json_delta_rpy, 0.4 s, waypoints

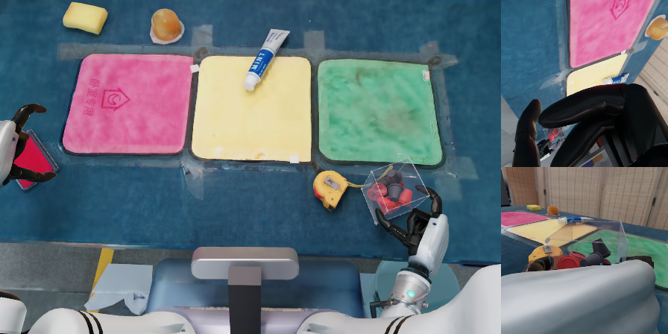R 282 -288 72, 87 50 -6, 50 -86 6, 87, tips -13 78 142, -19 150 150, -26 80 93, -40 82 78, -56 82 70. L 331 359 216, 46 -55 -70, 86 9 50, 101, tips 17 70 144, 29 160 145, 28 79 83, 42 83 73, 66 79 80. Camera -3 -16 874, 41 2 -91, 2 -100 -2

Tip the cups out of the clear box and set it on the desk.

{"right": {"position": {"x": 0.2, "y": 0.6, "z": 9.4}, "grip": 0.58, "index": {"index_x": -0.1, "index_y": -0.4, "index_z": 0.1}}}
